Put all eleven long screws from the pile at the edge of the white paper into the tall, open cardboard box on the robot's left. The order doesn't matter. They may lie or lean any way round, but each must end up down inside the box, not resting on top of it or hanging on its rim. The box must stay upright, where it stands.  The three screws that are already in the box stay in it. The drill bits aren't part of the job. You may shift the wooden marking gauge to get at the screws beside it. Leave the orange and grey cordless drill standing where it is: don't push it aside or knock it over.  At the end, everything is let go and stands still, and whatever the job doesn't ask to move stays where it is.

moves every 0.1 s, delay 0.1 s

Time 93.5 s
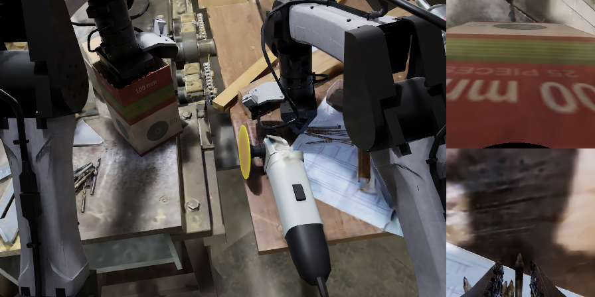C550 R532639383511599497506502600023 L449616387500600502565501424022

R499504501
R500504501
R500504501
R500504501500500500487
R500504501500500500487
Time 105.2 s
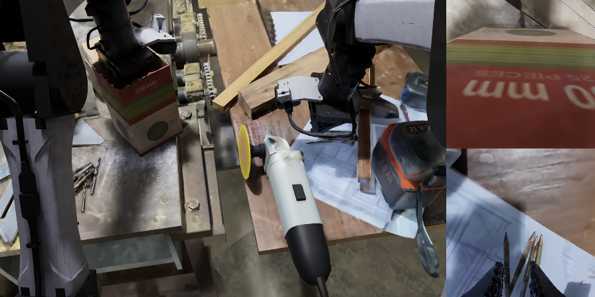C550 R538631374483598510502491600022 L449615389500600506565504424010

R500503496 L500501494
R500503497 L500498497
R500502499 L500498499
R500502499
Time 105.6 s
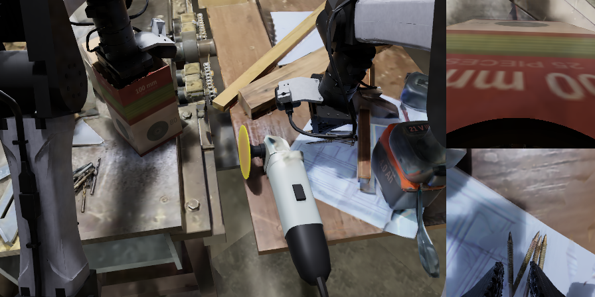C550 R538631373484598508502492600022 L449616387500600502565502424010

R500502500 L500499501
R499502500
R500502500 L500499502
R499502500 L500499501
L500499501
L501499501
L501499501
L500499501
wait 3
R499510498498500500500 L501499501501500500514
R498518496495499500500 L501499501501500500513
R499523494494499499500 L500499501501500500511
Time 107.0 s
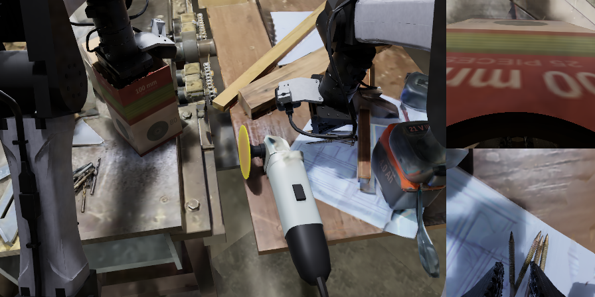C550 R538631373484598508502493600022 L449616386500600502565501424016

R499524494494499499500 L500498502
R500518496495500500500 L500498502
R500513497497500500500 L500498502
R499511498 L500498502
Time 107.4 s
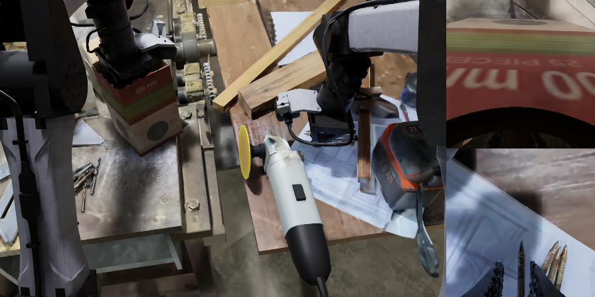C550 R538637371485599502502498600022 L449616386500600501565501424022

R499510498498500500500 L500498502
R499508499 L500498502
R499508500 L500498502
R499506500 L500498502
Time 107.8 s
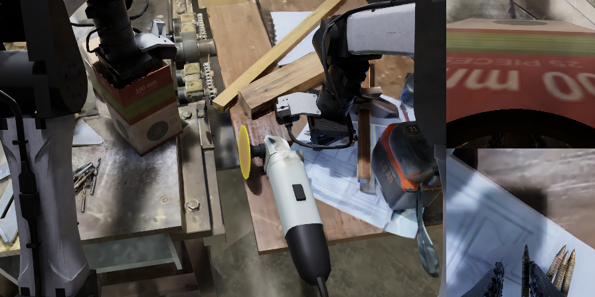C550 R538639370485599500502500600022 L449616386500600502565501424022

R499505500 L500498501
R499505500 L500498501
R499505500 L500498501
R499504501
R499504501
R499504501
R499504501
R499504501
R499504501
R499504501499500500488
R499504501500500500488
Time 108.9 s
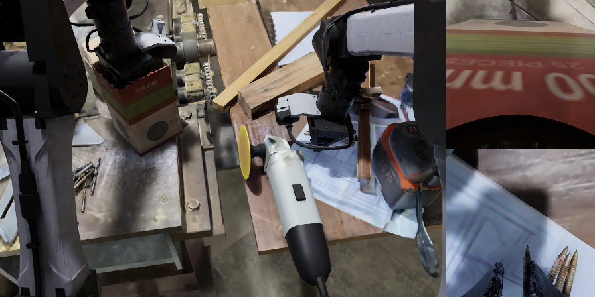C550 R538639370485599500502501600020 L449616387500600502565502424022

R499504501500500500490 L500494496498500500500
R499504502 L499489491495500500500
R499504502500500500493 L500479490495500500500
R499504502 L501473487495500499500
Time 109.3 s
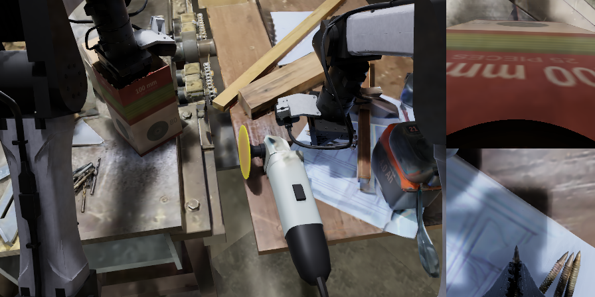C550 R538639370485599499502501600005 L449614387500600503565503424022

R495501502 L504470489498500496500
R491498501500501500500 L506468491501500493500
R485492498498501500500 L510462497507499490500
R480486496497500499497 L513455501513498488500
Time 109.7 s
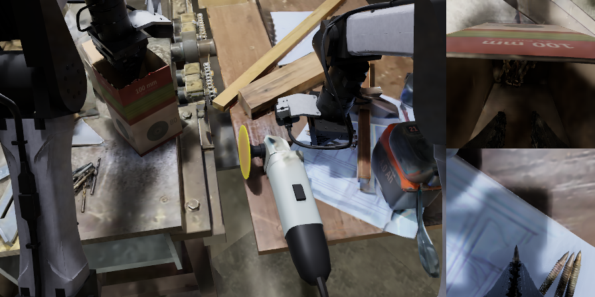C550 R538639370485599499503501600004 L450604387502600507565504424022

R480472492495501499497 L517459508517496486510
R486459486492503498498 L521465516520494485510
R493444489493511498498 L524480518519493483505
R496437490494518498498 L527490519517493483500
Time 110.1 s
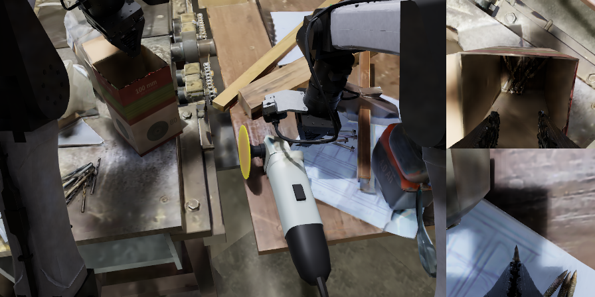C550 R532635369485599495504505600004 L454590388512596525567511427031

R494445500498528500498 L530494516516494482500
R490454509501535502498 L531490514517494481500
R488461514503541503498 L533486510517495480500
R487465517503543504498 L534483508517495480500
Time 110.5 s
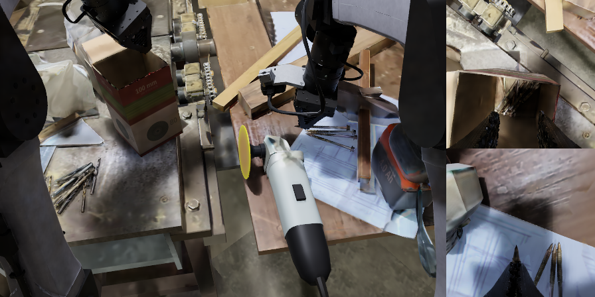C550 R531625371485599497529507596004 L459589387522590538573510433031

R486467515502544505498 L535483508518496480500
R486468516501545506498 L535486508517497480500
R486470514500545507498 L536488509518498480500
R486472514499545508498 L536487510520498481500
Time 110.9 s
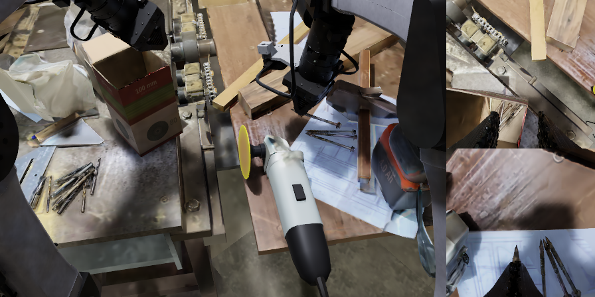C550 R529620376483598505565507576004 L467586385533579551577508437031

R486475512498545508498 L537488511521498481500
R486477512497545509498 L538486512523499482500
R486477511497545509498 L539485513525499482500
R486476511497545510498 L540485513526498482500
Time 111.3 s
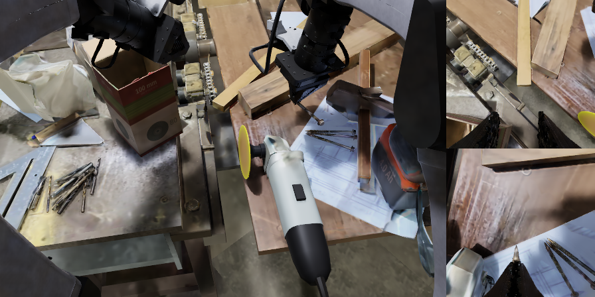C550 R527617379481598511590513541004 L477587382542566562579507439031

R486474512497544510498 L540485508525498482500
R485474513497544511498 L537484505524498482500
R486474512496544511498 L532482500523497481500
R486475510495544511498 L529480495522497480500
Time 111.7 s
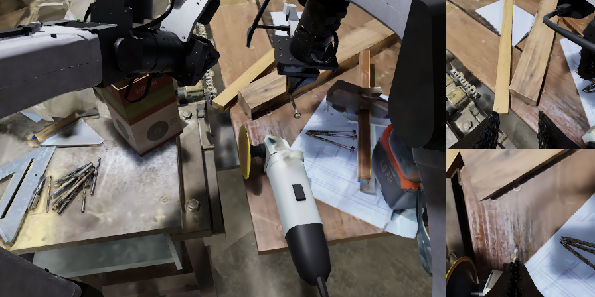C550 R524614382479597515598521500004 L489590379552549570579505438031

R487475509495544512498 L526479490522498480500
R487475509495544512498 L525478487521499480500
R487474508495541512498 L522487495515499485500
R486472510496538512498 L520497503508499490500
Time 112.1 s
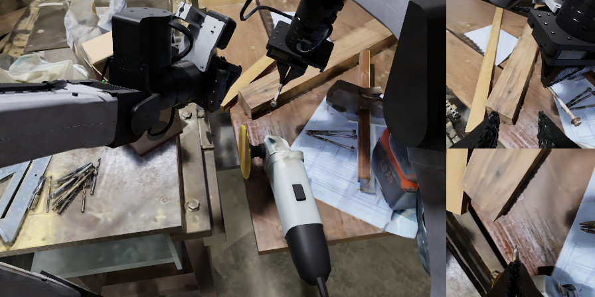C550 R521611385478596519587528459004 L498592372559532574578502437031

R488474508498530511498 L516502513504497494500
R490477506499524509498 L514514518500497497500
R493481503500515506498 L512521517497498499500
R493481503502509504498 L511518515496498500500
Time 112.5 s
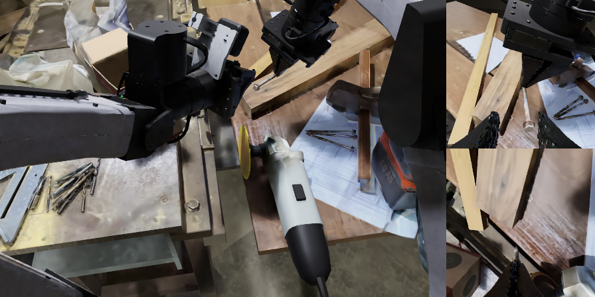C550 R519608387476595522568532435004 L503595372561530574577500436031

R494481503503504503498 L509505513
R494482502503502502498 L507497512502498497500
R494482502504501502498 L504497511502498497500
R494483501503500502498 L504498511501498497500
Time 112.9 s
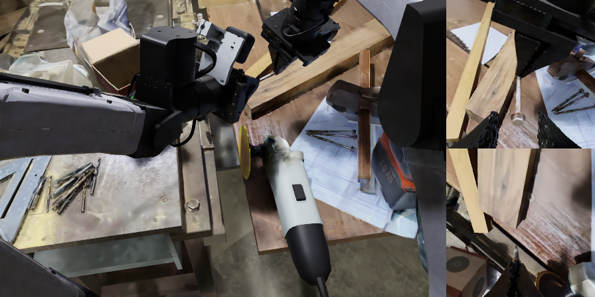C550 R519607388476594523564533431004 L505598372560533573577499436031

R495485500503500501498 L504498511502498498500
R497487500 L504498511502498498500
R500492499 L503497509502498498500
R501494499 L502493507503499498500
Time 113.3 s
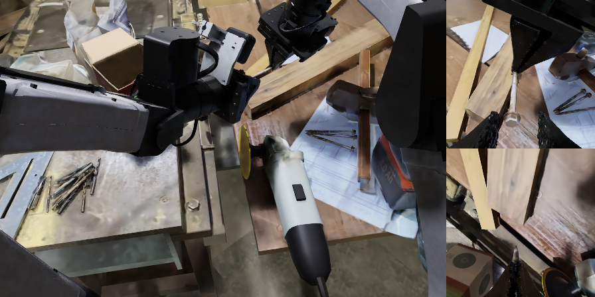C550 R517605388475594524564535431004 L505600374560534573578498437031

R501494499 L502492504503499498500
R502494499 L501495502
R501494500 L501499501
R501494500
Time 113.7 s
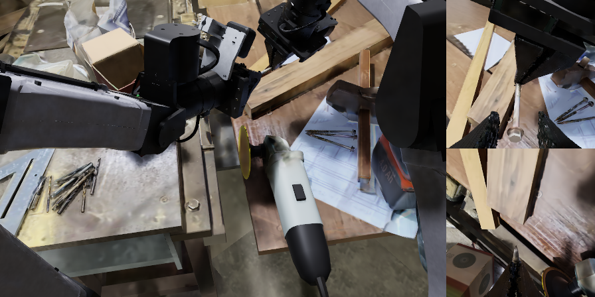C550 R517605388475594524564535431004 L505597375560530574578499438031

R501494500 L500503499
R501494500 L500502499
R501494500
R501496500
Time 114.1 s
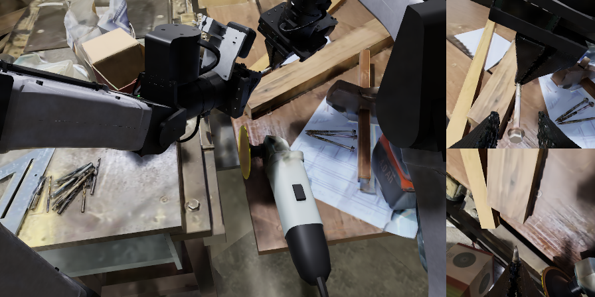C550 R517604388475594524564535431004 L506598375560530575578499438031

R501498500
hold
R501503500
R501503501
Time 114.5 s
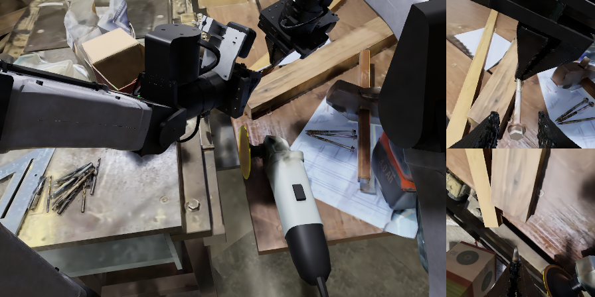C550 R517603388474593525564536432004 L506598375560530575578499438031

R501503500
R501503500
R501503500
R501503500
R501503500
R500502500 L500500500499500500468
R500502500 L500500500500500500468
R500502500500500500520 L500500500500500500488
R500502501500500500520 L500500500500500500490
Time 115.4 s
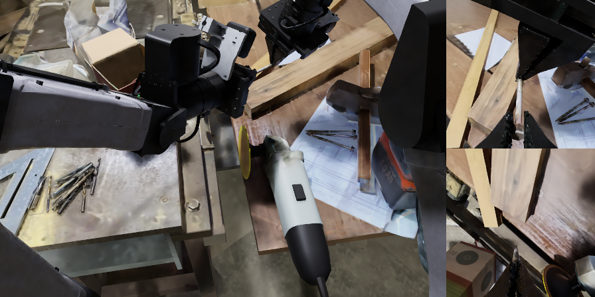C550 R517603388474593525564536432006 L505598375559530575579499438011

R500502500500500500515 L500500500500500500490
L500500500500500500490
hold
hold
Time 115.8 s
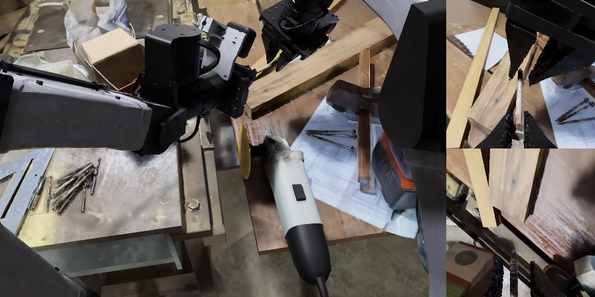C550 R517603387475594525564535432023 L505598375559530575579499438011

R508488503502500501500 L496501493499501501490
R517477505504500501500 L491501486498502502490
R514477505504500501500 L480509474491502507490
R512478505505500501500 L469515464485502512490
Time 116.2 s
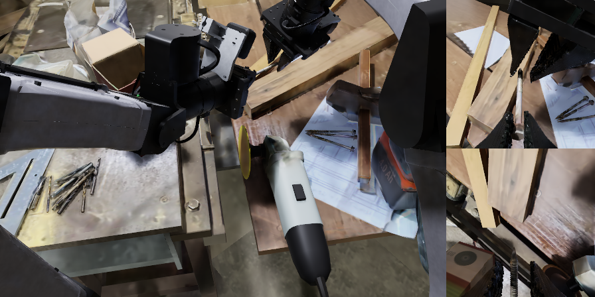C550 R518602388475593525563536431023 L505598374559532574579499438011

R510489500504488496500 L464521469473502520490
R509496495505477491500 L463529477463502527490
R513502492504469487500 L467518483461503528490
R516508491503466485500 L467507480462504527490
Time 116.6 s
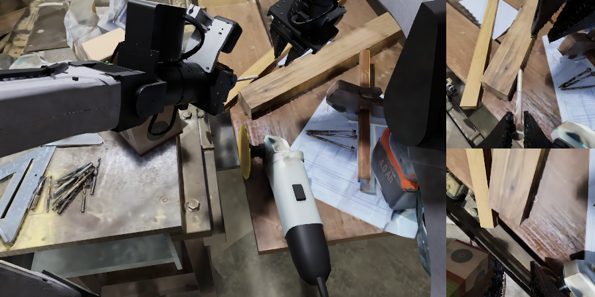C550 R521601387475594525571535439023 L496595371551553568580499440011

R518512489502465484500 L462503469463506526490
R519515489501464484500 L457498462464506525490
R520519488499464484500 L449490459467507524490
R521520487498463484500 L444484458469508523490
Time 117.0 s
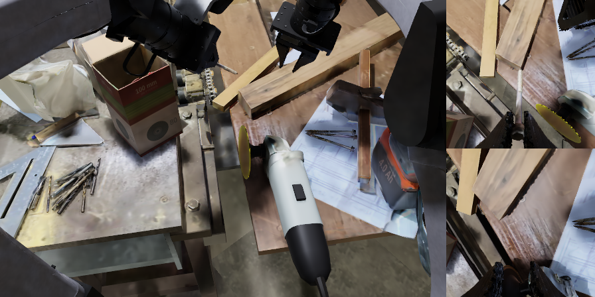C550 R524603385480596521591526467023 L488585371539577551579501439011

R521521487497463485500 L439483468476508521490
R522522486495463486500 L436483477481508519490
R522521486494463487500 L434488490489507517490
R521523485493463487500 L434491502495507515490
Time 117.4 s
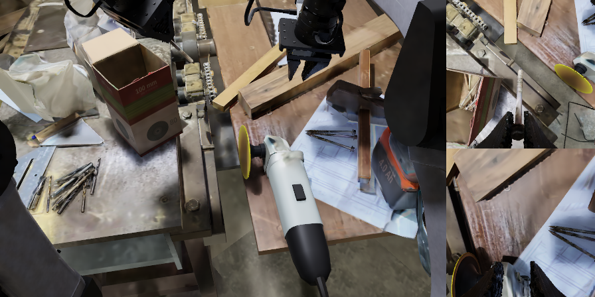C550 R528606382486598515599514500023 L471573371526588540577506437011

R521526484492462487500 L435504505493505515490
R520528483490462488500 L437513507490503514490
R520526483490462489500 L457537513484505514490
R520525483489462490500 L477555517480507513490
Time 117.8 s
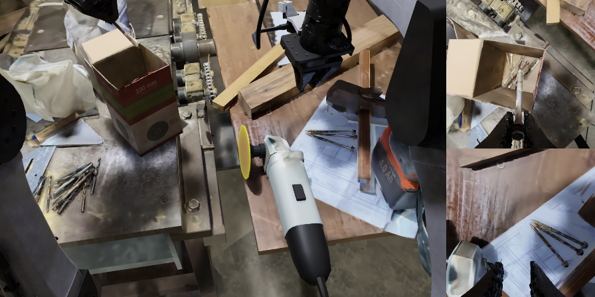C550 R532609378492599509594504534023 L451570377514590541576516438011

R521529487490462490500 L493567515477509512490
R521531493492462490500 L499570511476509510490
R523538500496465490500 L501562506478509509490
R524543508500468490500 L500556504481508509490
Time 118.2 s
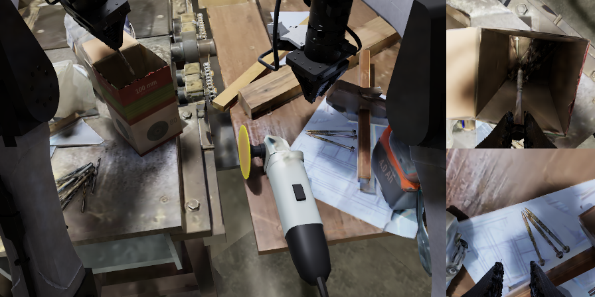C550 R536614375499600502576500564023 L448589386506597523571512431011

R523543524510474491500 L500552499483507508490
R522535540521479492500 L500551496483506507490
R519526516512484495500 L501545504491505504490
R517515490501488497500 L501541514499504501490
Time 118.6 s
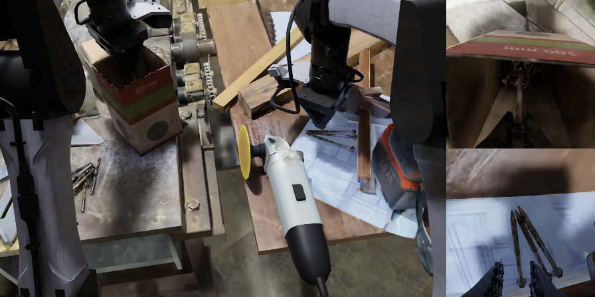C550 R542630375507600501558495581023 L450604390501599510567507426011

R511502489499492499500 L500534500496503500490
R508497495500495499500 L500531482490503500490
R505495503502497500500 L499523478489503500490
R505496505 L499516480490503500490
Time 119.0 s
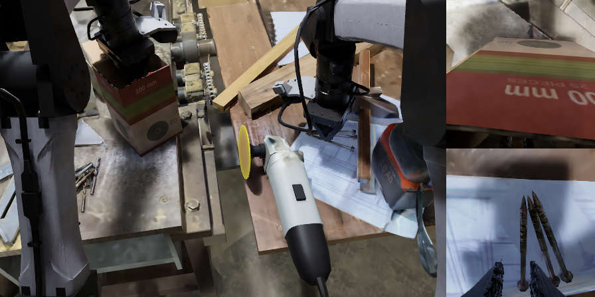C550 R544633371508600500552496585023 L450612392500600509567507426011

R505496505 L499509485493502500490
R505496505 L499508487494502500490
R504496504 L499508487494502500490
R502497503 L499508486494502500490
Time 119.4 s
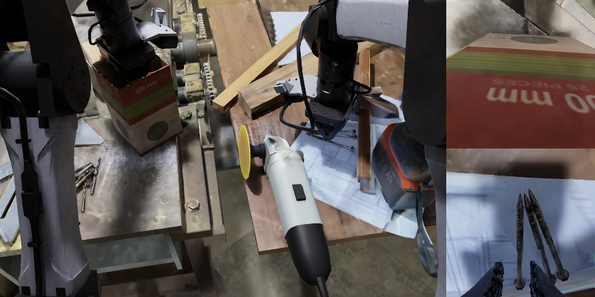C550 R545632372508600501551495586023 L450614391500600508566506425011

R501499502 L499506488494502500490
L499503491496502500490
L499500493497501500490
L499500493
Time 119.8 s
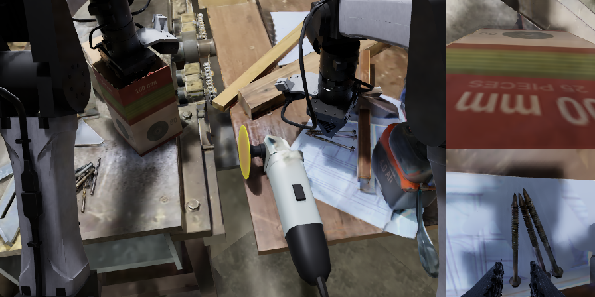C550 R545632372508600502551494586023 L450615389500600505565504424011

L499500494
L500500494
L500500496
hold
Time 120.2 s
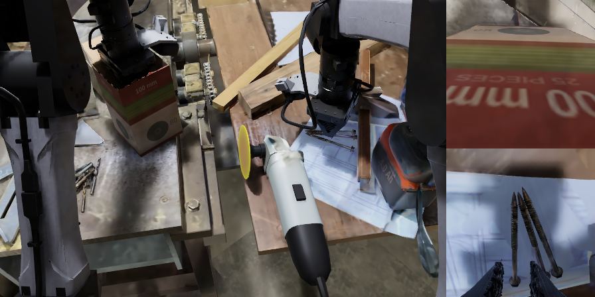C550 R545632372508600502551494586023 L450615388500600503565502424011

hold
hold
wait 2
R501509499498500499506 L500500501500500500514
R503517497496501499506 L500500501500500500512
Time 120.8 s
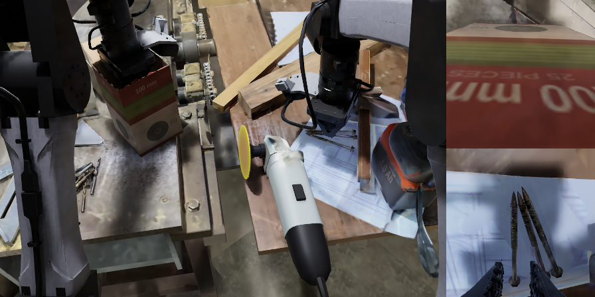C550 R545632373508600502551494586024 L450615387500600502565502424011

R503522496495501499496 L500500501501500500510
R503526494493501499493
R502529493492500499500
R501529492492500498500
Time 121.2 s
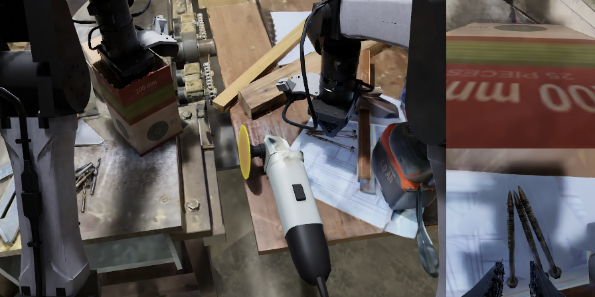C550 R546633373508600502551494586022 L450615387500600502565501424022

R501525492493500499500
R501522493494500499500
R500519494495500499500 L500499502
R500519494494500499500 L500498503
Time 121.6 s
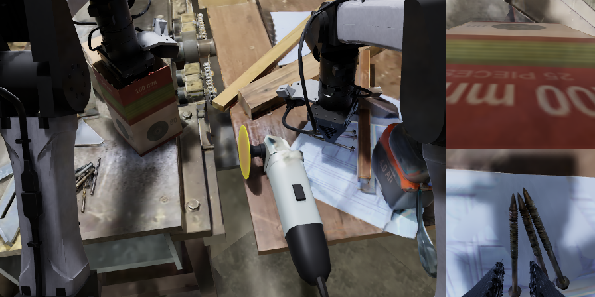C550 R546636372509600499551496586022 L450616387500600501565501424022

R500519493494500499500 L500498503
R500518493494500499500 L500498503
R500516494495500499500 L500498503
R500516494495500499500 L500497502
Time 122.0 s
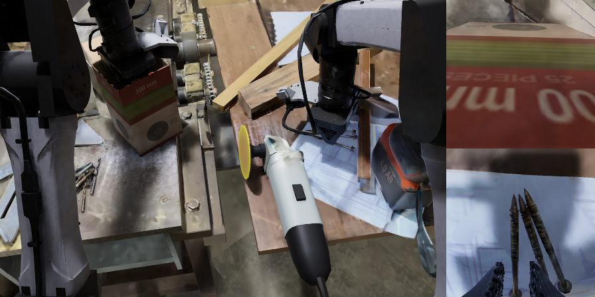C550 R546637372509600498551497586022 L450616387500600501565501424022

R500513495496500499500 L500497502
R500508496 L500497501
R500506497 L500497501
R500506497 L500497501
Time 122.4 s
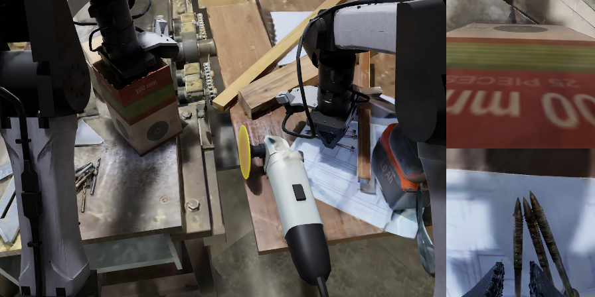C550 R546639371509599496551498586022 L450616387500600502565501424022

R500506497 L500497500
R500506497 L500497500
R500506497 L500497500
R500506497
R500506497
R500506497
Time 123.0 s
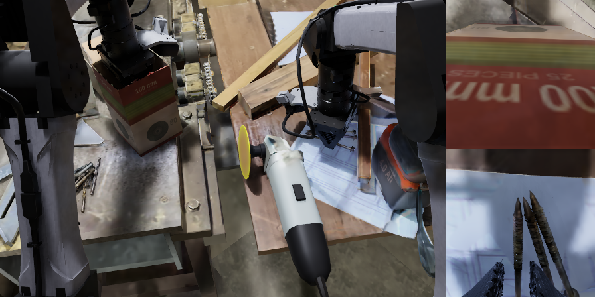C550 R546639371509599496551498586022 L450615387500600503565502424022

R500506497
R500505497498500500489
R500505497498500500489
R500505497498500500491 L500494494496500500500
R500505498 L499487488494500500500
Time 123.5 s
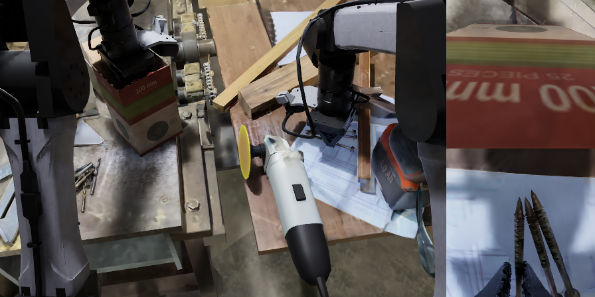C550 R546639371509599496551499586010 L450615387500600503565502424022

R500505498499500500492 L500474487494500499500
R500505498499500499495 L502467486495501498500
R497501496497501499500 L506460493502499493500
R493496493496501499500 L509457498509498488500
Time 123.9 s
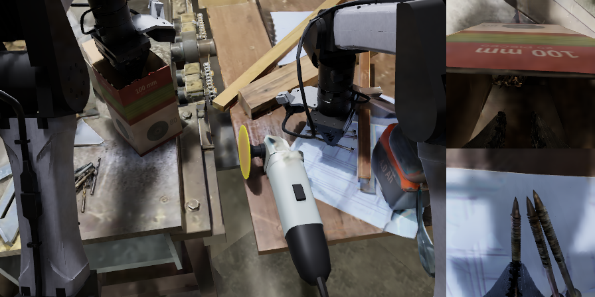C550 R546639371509599495551499586004 L450606388500600506565504424022

R489483489493501498500 L517458506516496484500
R486470485491501498497 L521454515523494482500
R485455485492505498497 L528463519525493480509
R486445484494510498497 L533475523525492479509
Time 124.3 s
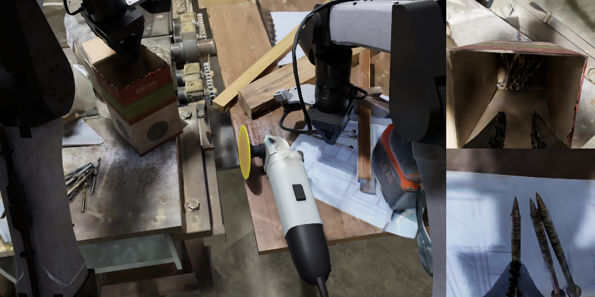C550 R545636371510599492552502585004 L453593387510597521567509426023

R482447491499520502497 L536484520522492478505
R477451496503528505497 L537484518521493477500
R471461504506535509497 L541480514521494476500
R465468510509539513497 L542476511522495475500
